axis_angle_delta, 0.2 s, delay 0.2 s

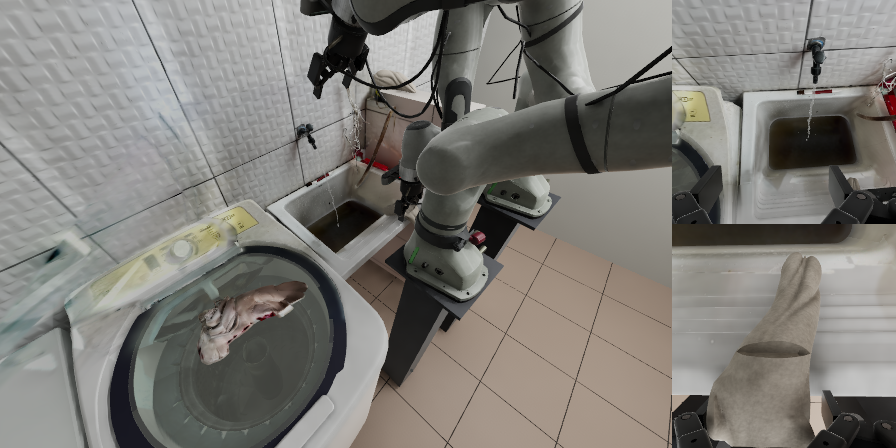R 201 37 16, -7 0 -100, 6 -100 0, 82. L 346 273 489, 48 -3 -88, -2 -100 2, 88. Camera -183 706 700, 55 -45 -70, -66 -75 -4

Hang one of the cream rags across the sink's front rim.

right position: 0.0 -0.1 0.0; rotation: 0.03 -0.05 1.00 0.5; gripper: 8.8
